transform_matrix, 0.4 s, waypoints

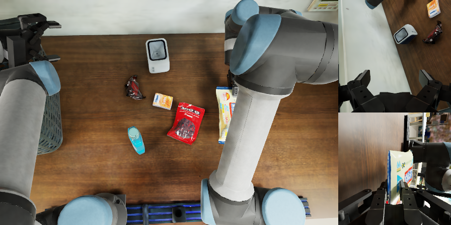R 413 -222 94, -93 4 -37, -37 1 93, 17. L 465 341 337, 55 -58 -60, -56 27 -78, 85. Camera 19 57 894, 37 -4 -93, -4 -100 2
right matrix: -0.040 -0.370 -0.928 0.413 -0.999 0.010 0.039 -0.222 -0.005 0.929 -0.370 0.094; gripper: 0.017
left matrix: -0.618 -0.558 0.554 0.465 -0.766 0.272 -0.582 0.341 0.174 -0.784 -0.596 0.337; gripper: 0.085

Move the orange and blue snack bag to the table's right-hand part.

right matrix: -0.002 -0.410 -0.912 0.420 -1.000 -0.012 0.008 -0.420 -0.015 0.912 -0.410 0.081; gripper: 0.000
left matrix: -0.619 -0.558 0.554 0.465 -0.767 0.274 -0.581 0.341 0.173 -0.784 -0.597 0.337
